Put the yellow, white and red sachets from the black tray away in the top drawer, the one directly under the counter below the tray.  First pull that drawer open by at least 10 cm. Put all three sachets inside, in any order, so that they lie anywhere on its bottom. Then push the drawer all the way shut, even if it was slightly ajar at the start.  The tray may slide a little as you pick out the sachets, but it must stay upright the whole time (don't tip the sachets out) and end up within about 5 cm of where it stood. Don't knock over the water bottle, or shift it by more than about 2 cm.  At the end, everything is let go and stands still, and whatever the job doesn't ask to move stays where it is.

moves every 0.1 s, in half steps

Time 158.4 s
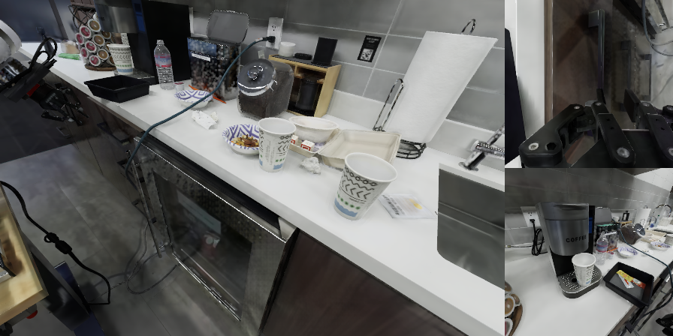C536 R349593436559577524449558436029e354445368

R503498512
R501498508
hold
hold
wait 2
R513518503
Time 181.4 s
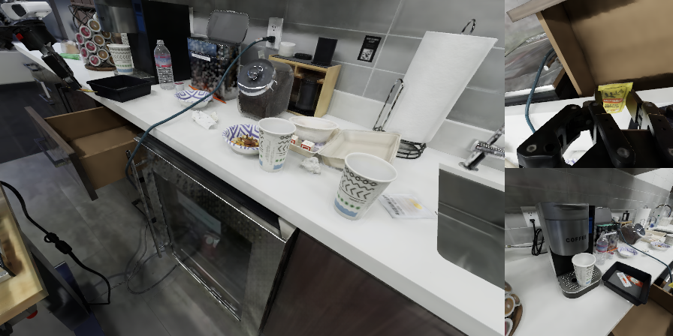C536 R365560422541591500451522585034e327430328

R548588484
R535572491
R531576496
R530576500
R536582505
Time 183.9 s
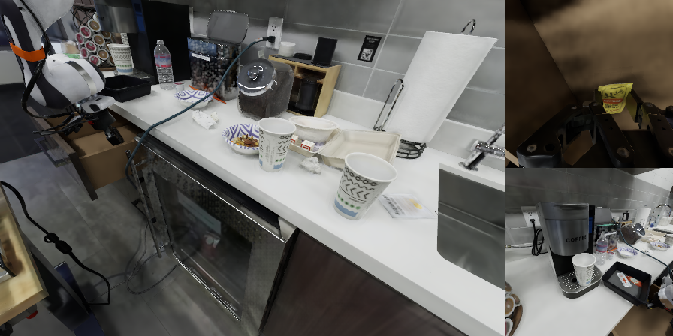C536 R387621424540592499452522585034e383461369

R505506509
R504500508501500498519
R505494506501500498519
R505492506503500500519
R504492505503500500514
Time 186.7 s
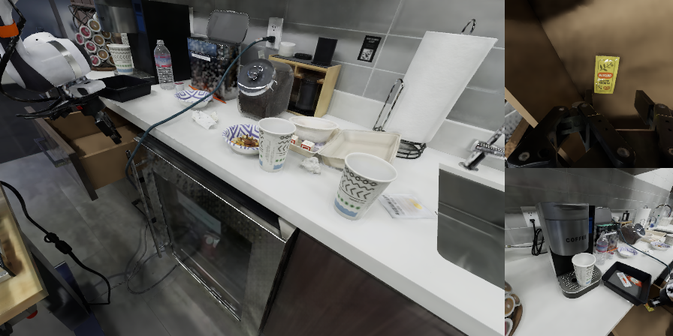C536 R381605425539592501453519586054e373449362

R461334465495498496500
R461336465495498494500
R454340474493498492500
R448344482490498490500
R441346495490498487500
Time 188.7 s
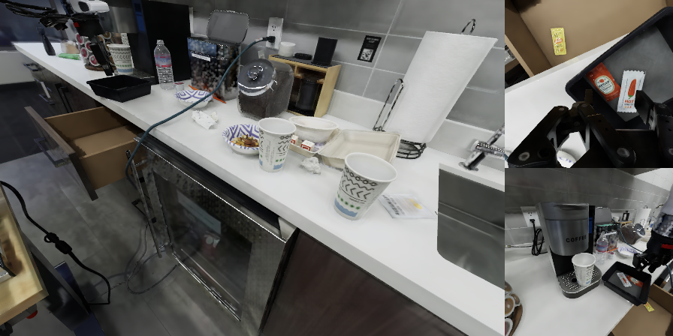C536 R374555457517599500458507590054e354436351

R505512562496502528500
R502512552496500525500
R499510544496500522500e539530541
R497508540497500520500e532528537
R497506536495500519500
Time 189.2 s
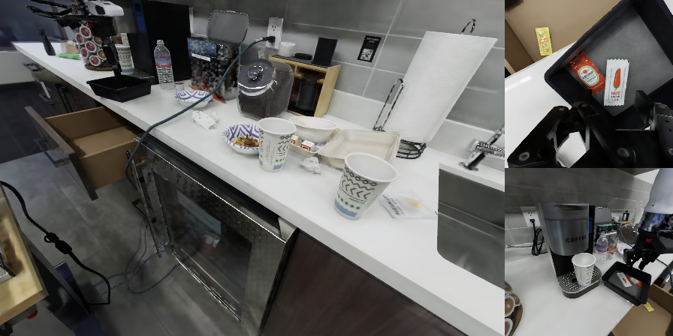C536 R376556464509600502459502591054e361440355

R494506534495498516500
R493508532495498516500
R493510532495498516500
R491510531495498516500
R490510525493498515500
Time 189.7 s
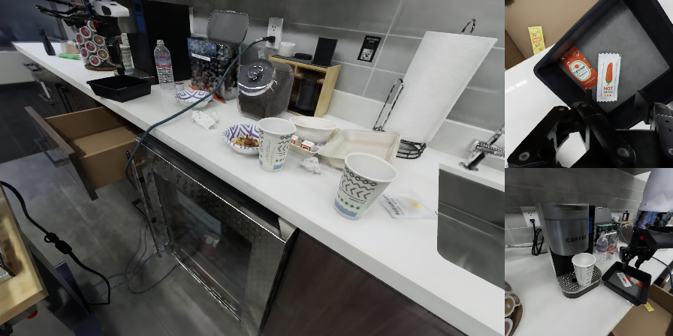C536 R377556468506600503459500591054e363442357

R490510520495498514500
R489510514493498512500
R489510511494498511500
R487508510494498511500
R487508510494498511500
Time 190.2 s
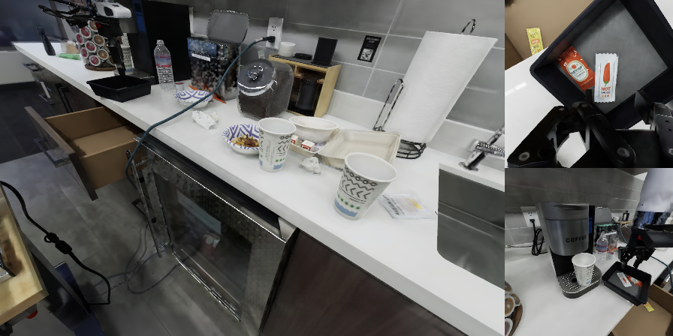C536 R377556469503600502459500591054e364443359

R490508510495498509500
R495506509498498506500
R498504506
hold
hold
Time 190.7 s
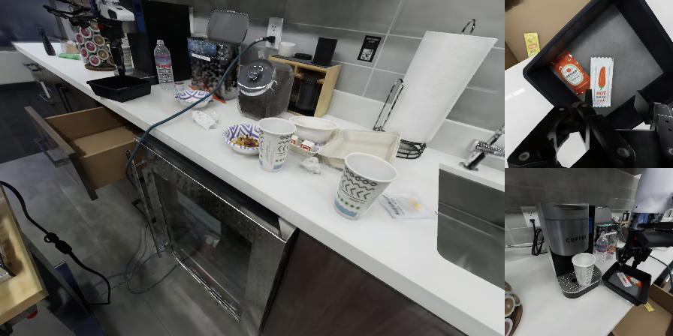C536 R376557471500600501458499591054e366444361

R500496497
R501496496
R501496496
R501498496
R501498496
R501498496
R501498496
R501498496
R501498496
R501498496
R501498496
R501500496
R499502494
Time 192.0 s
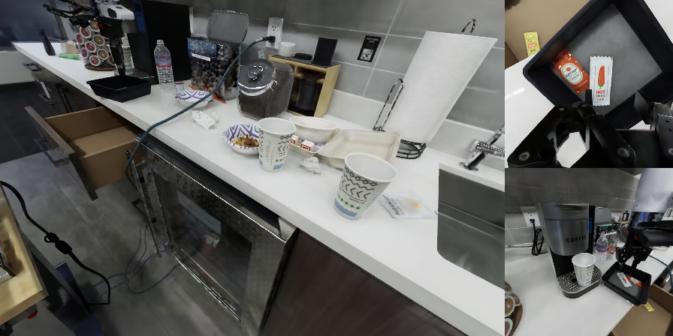C536 R376557471500600501458499591054e365444361

R499502494
hold
hold
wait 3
R488520499
R474542495
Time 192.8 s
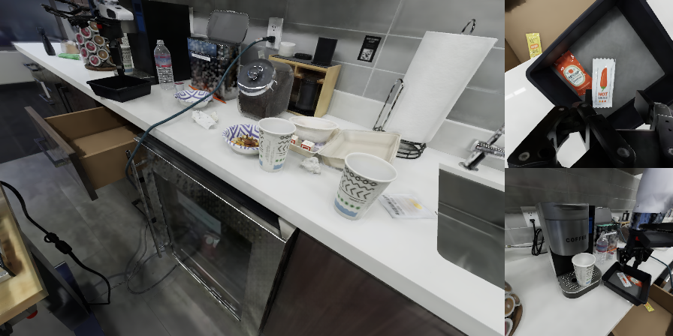C536 R375558469500600500458500591054e365444360

R466562494
R461574498
R474560505
R486560512
R497558518
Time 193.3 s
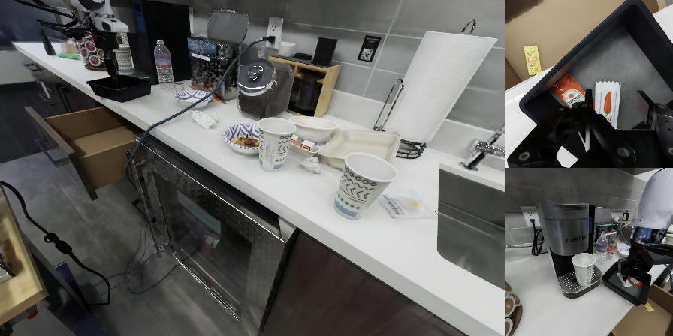C536 R370567466499600499459500591054e365445362

R500556520
R500554520
R498550522
R498540522
R498536522
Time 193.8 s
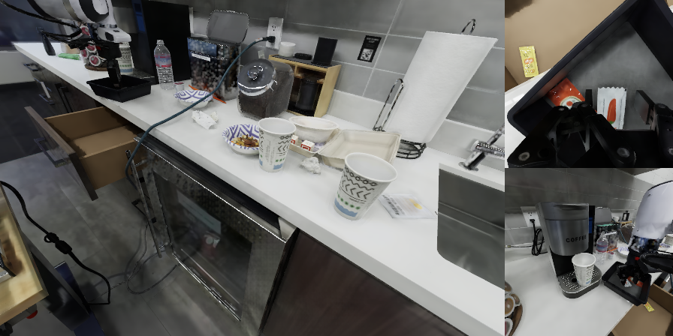C536 R371573466499600499459500591054e367447364

R498532522
R497532523
R497530518
R493530512
R495526514
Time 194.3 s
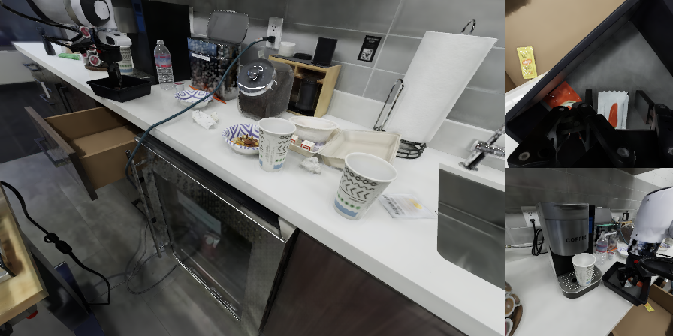C536 R370576466499600499459500591054e368448365

R495522514
R495518516
R497516518
R497516518
R497516518
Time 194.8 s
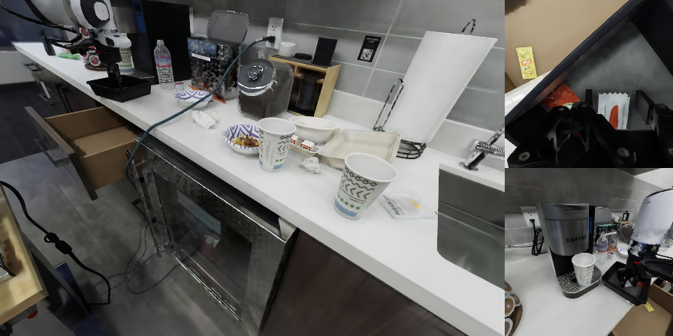C536 R370577466499600500459500591054e368449365

R496516515
R497512513
R500510510
R499510507
R499510507499500502491
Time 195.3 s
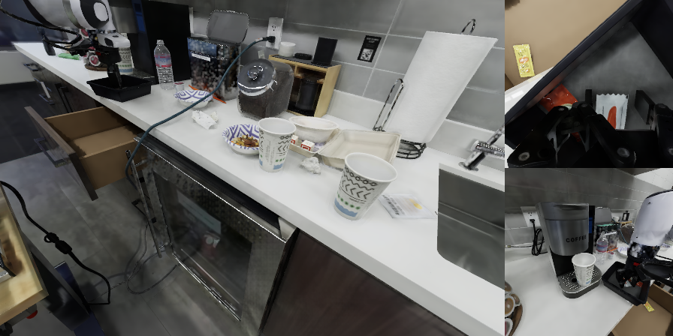C536 R370577467501600501459500591053e368449366

R498510506499500502491
R499510504499500502476
R496512499498500503484
R497512498498500503460
R494512495498500503465
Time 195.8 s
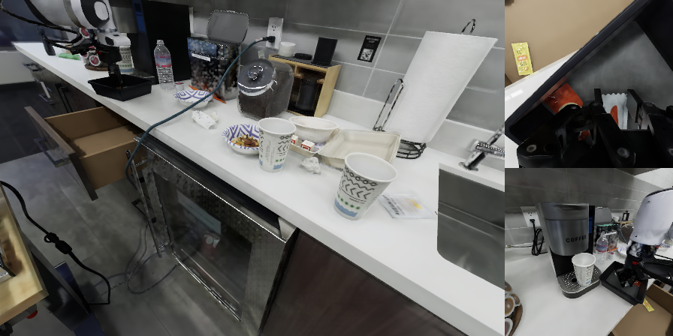C536 R370577468501600501459499591035e368449366

R494512495498500503465
R494512495498500503465
R494512495
R494512495
R494512495
R494512495
R494512495
R494512495
R494482495
R494452495
R491408488
R487364480
R478362450493492502490
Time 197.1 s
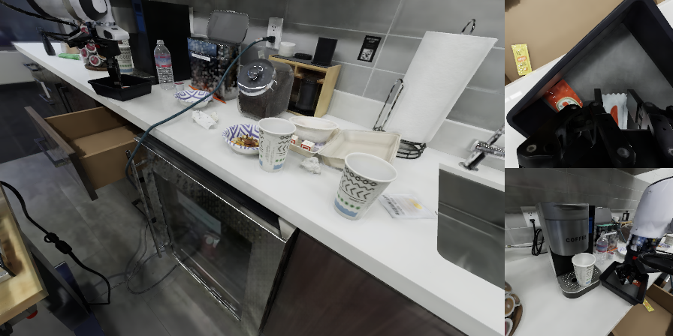C536 R369569469500600502459498591035e366447364

R470376421490484500490
R460404398488478499490
R453440380486478499490
R452464372486476499490
R453476368487478497490
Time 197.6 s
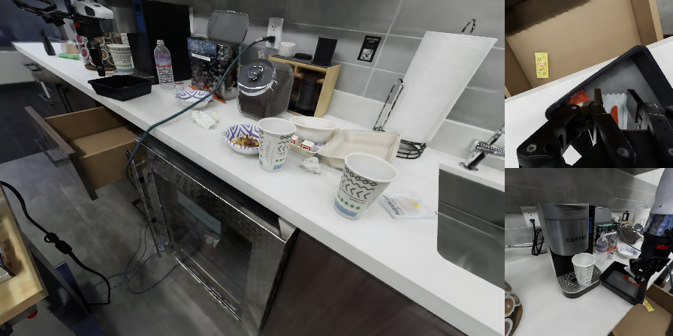C536 R362557460499600498450502587035e357438355

R468482391490482497490
R470482391490482497490
R469482390490482497490
R462482382490480497490
R473482401492484497490
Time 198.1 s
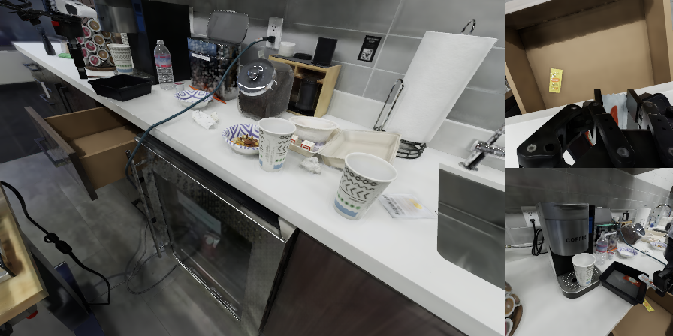C536 R354557444499600492440506580035e346433346

R474490396491482495490
R474498394491480495490
R469508387488478496490
R479532403491484495490
R494554422495490496490
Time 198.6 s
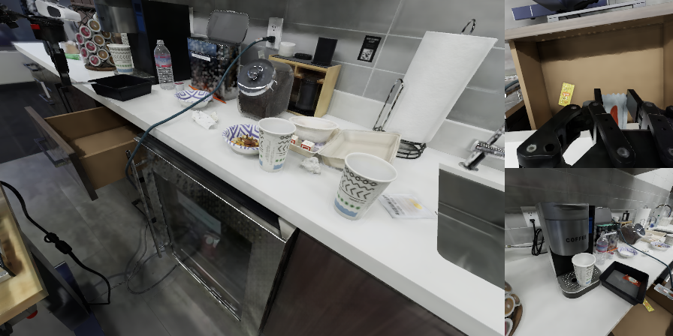C536 R349560430502599487432511572035e337431339

R510574442497494498490
R512560459
R519566472
R525574481
R527586485
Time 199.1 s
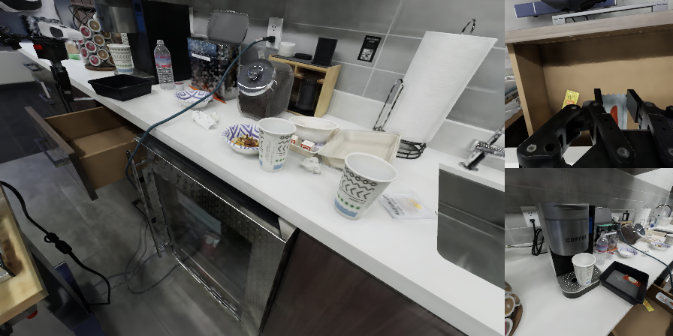C536 R351573425504599487430512570035e341432343

R518572486
R517576488
R521578489
R526586490
R520568490
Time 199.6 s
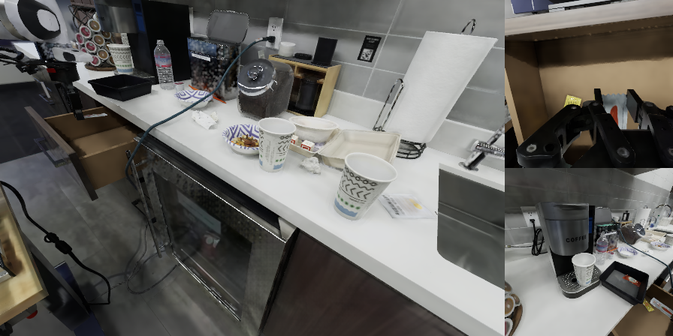C536 R355588423504599487430512570035e355437352

R515572494e552536548
R514574498e547540554
R515572504
R514578505
R517584508
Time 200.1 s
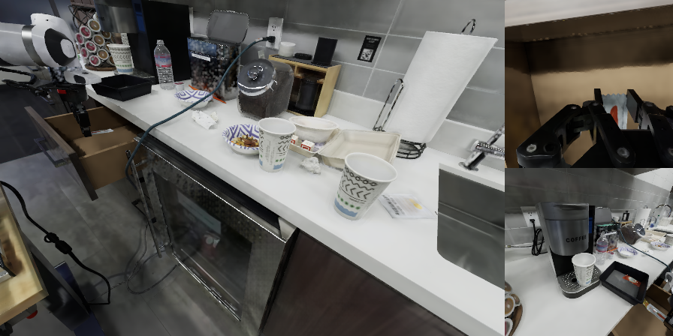C536 R356601421503599486430512570035e364444361

R518578509
R517574511
R515562514
R513552515
R511538516
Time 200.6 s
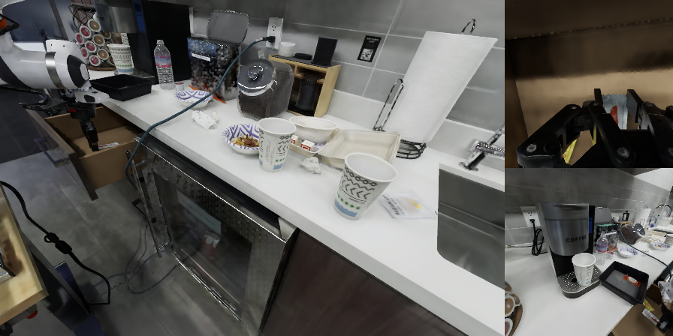C536 R358616421502599485430512570034e371454371

R511528516
R511520516
R512514514
R510510513
R510508513
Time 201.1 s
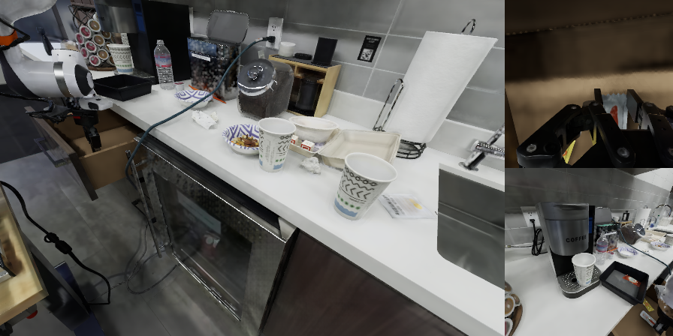C536 R359623422502599485430512570034e372459376

R510508513
R510508513
R511502511504502498514
R511498511504502498512
R511496511504502498512
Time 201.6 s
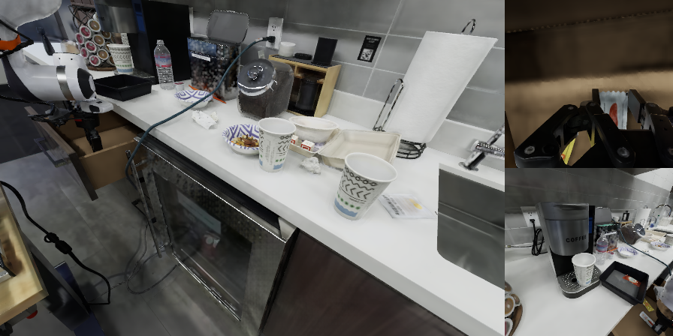C536 R359625422502599486430512571043e372461377

R510494510502500497507
R508492509
R507488511
R508488509
R506490505
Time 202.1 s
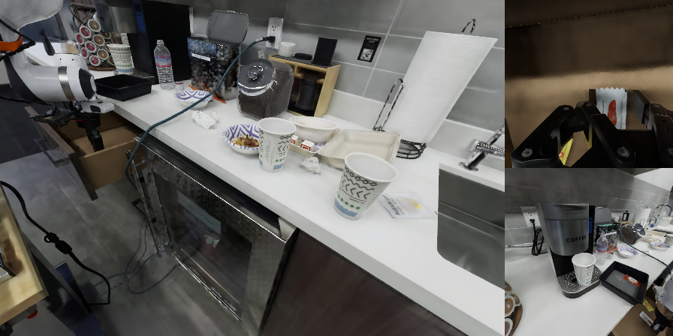C536 R359625423502599486430511571046e372462377

R506490502
R504492498
R502492497
R504492495
R502494494
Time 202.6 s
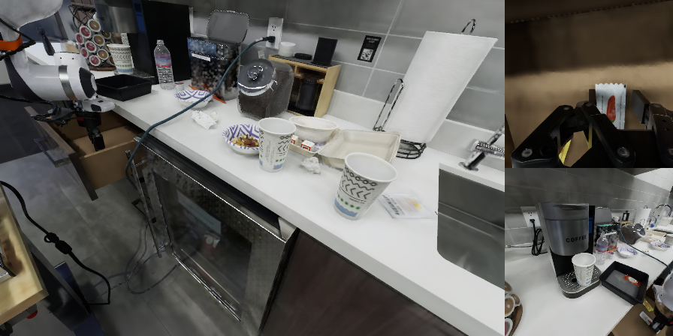C536 R360624424503599487430511571046e372461377

R501496493
R499498492
R499498492
R499498492
R501498496
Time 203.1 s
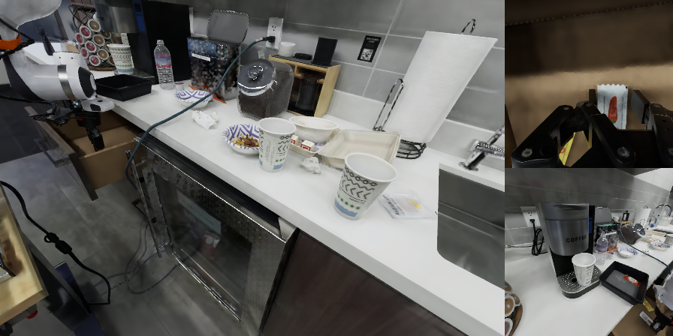C536 R360624423503599487430512571046e372460377

hold
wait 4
R496472499
R494444498
R491402493
R490368487
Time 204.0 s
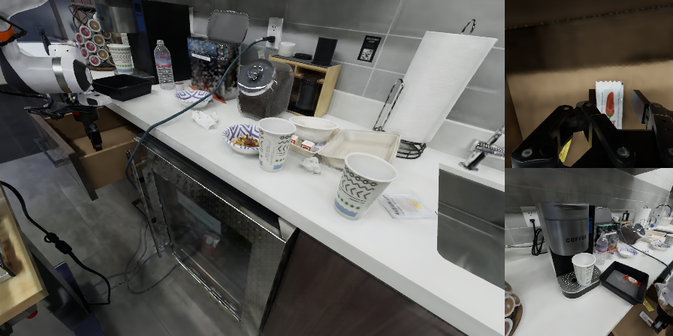C536 R359617424504599487431512571046e370455372

R492346481
R496336476
R495334474
R496336472502494501500
R495338474504486501500
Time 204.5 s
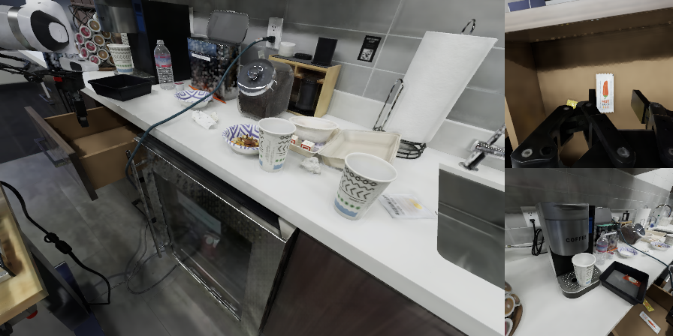C536 R356589422502599486431511571046e356438353

R497340478507480501500
R502338484508474499500
R508338493511472499500
R522366520513472500500
R534398547513472503500
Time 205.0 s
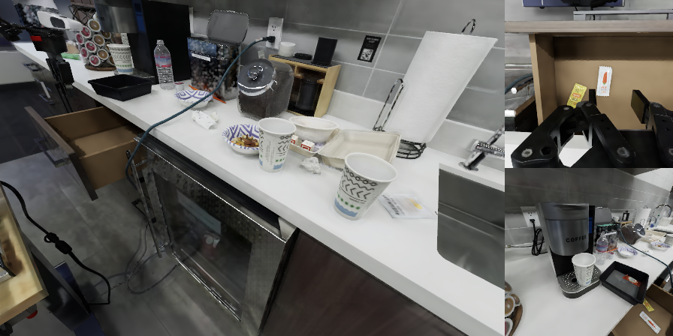C536 R357563421505599490422510561046e330430334

R541428562511476506500
R544460580509478512500
R550480592507480513500
R558496601505480514500
R545504585503486512500
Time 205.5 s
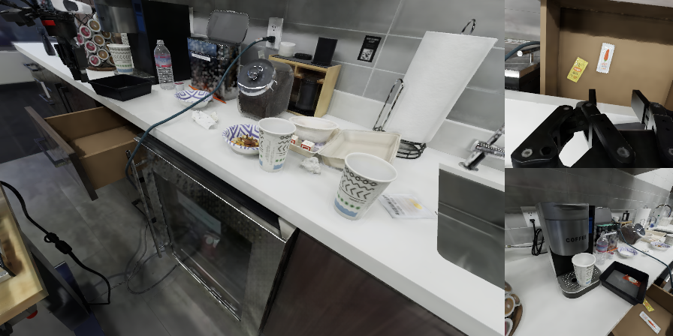C536 R365555429507600495416509553046e331430333

R549508591503486512500
R552508596505484514500
R560506605506482512500
R548506588506486512500
R550508589504486511500
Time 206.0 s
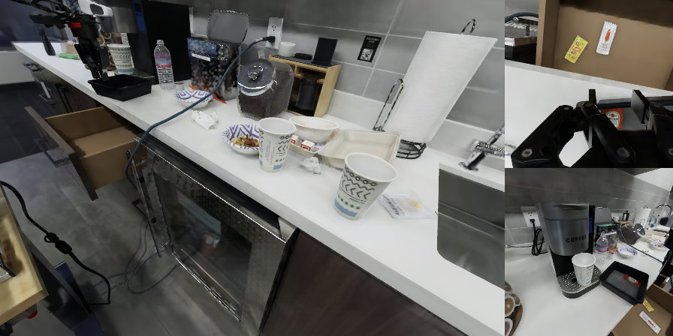C536 R374556441505600497412506547046e345432342

R549508586504486511500
R549506586504486511500
R549504581504486511500
R540506566503490510500
R536506558504490508500
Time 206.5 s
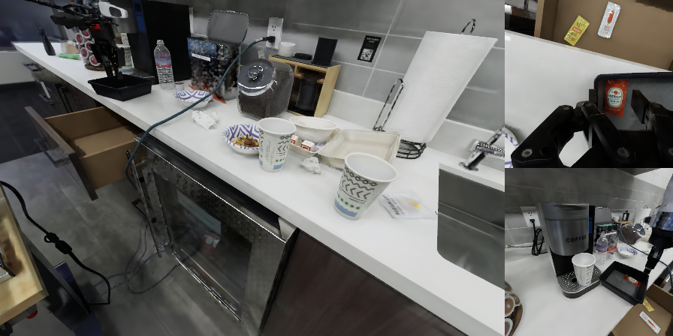C536 R381556451503600498410504543046e354435348

R531506554504490508500
R528506549502490507500
R529504545502492507500
R527506544502492507500
R527506541502492507500
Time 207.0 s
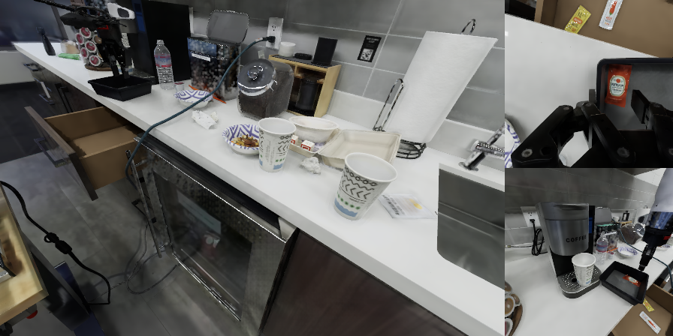C536 R384556455503600499408503540046e359437351

R525506540502492507500
R523506538502494507500
R520506536502494507500
R517506531504494505500
R515506527504494505500
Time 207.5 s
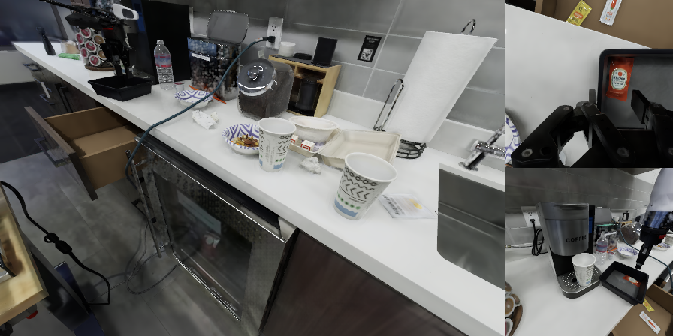C536 R385556457502600499408502539046e361439353

R513506523502496504500
R513506523502496504500
R513506523502496504500
R511506521502496504500
R508506516
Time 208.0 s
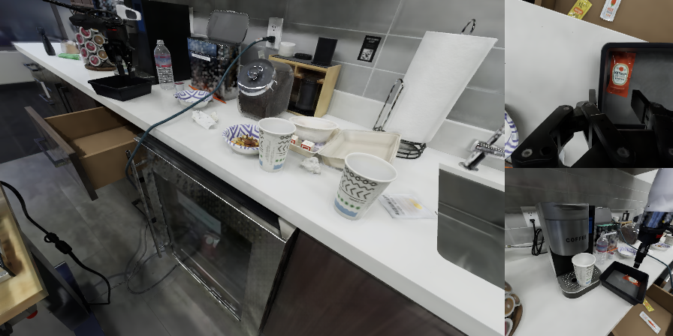C536 R387556459501600500407501538046e362440354

R503504510
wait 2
R498496496
R498496496
R498496496
R498496496
R498496496
R499496494
R501496496
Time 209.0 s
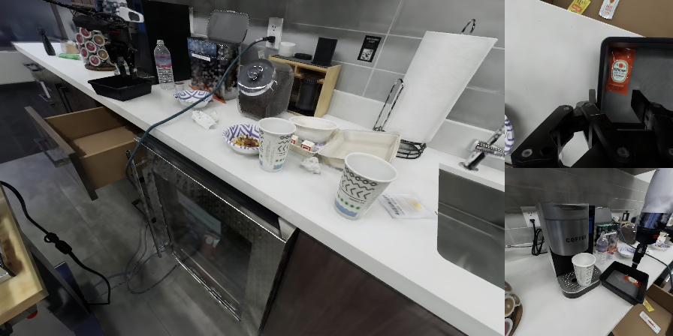C536 R387557461500600500407499537046e364441355

R501496496
R501498496
R499500494
R498502496
R498502496
R498502496
R498502496
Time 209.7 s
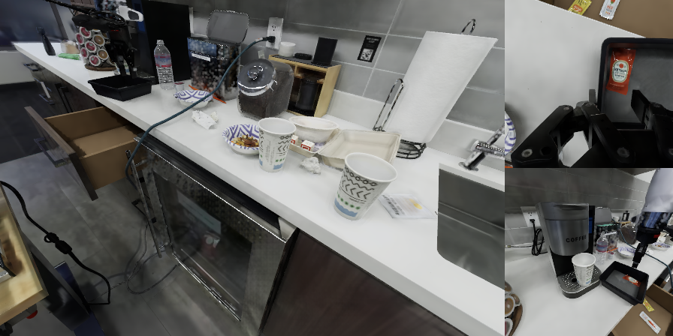C536 R387557460500600500407500537046e364440355

hold
hold
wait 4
R504514488502504501500
R508526473
R512544479
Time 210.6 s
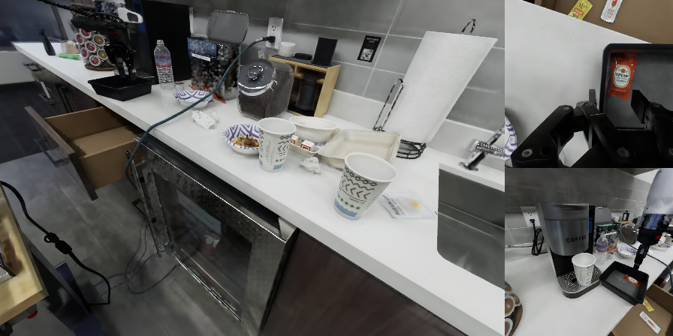C536 R387559458500600499407500538046e364440354

R513554490
R514558498
R511560506
R513558510
R513556510
